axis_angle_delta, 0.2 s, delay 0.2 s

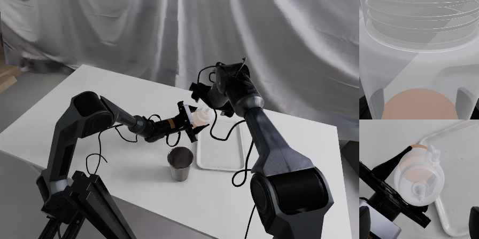R 384 -53 269, 42 24 -87, -2 -96 -28, 82. L 453 -15 124, 75 -64 -17, -63 -61 -48, 62. Camera -108 -143 748, 62 25 -75, 37 -93 0

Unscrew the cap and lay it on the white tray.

right position: 0.0 0.0 0.1; gripper: 8.0
left position: 0.0 0.0 0.7; rotation: -0.55 -0.84 -0.01 1.2; gripper: 2.2
